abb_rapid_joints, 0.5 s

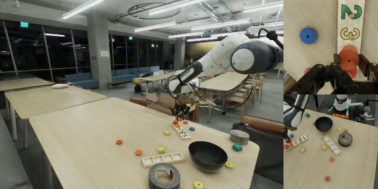R joints -11 35 -14 -92 7 127 11, 639 -272 79, -3 -4 -100, 61 79 -4, 36. Camera 189 554 508, 69 -68 -26, -71 -71 -1
MoveAbsJ [-10.5,35.2,-14.3,-92.0,7.0,127.1,11.2], vmax, fine, tool0;
g_MoveTo 35.8;

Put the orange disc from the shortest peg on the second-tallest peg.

MoveAbsJ [-12.1,37.6,-13.0,-89.1,9.3,126.9,8.3], vmax, fine, tool0;
g_MoveTo 19.6;
